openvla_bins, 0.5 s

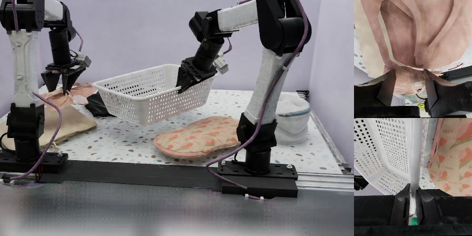R 12 -87 1243, -35 65 67, 59 71 -38, 11. L -385 -84 1347, 5 93 37, 91 11 -41, 55. Camera 547, 1 -93 -37

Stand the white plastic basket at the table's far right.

154 116 154 127 159 141 0 82 146 130 128 140 132 154
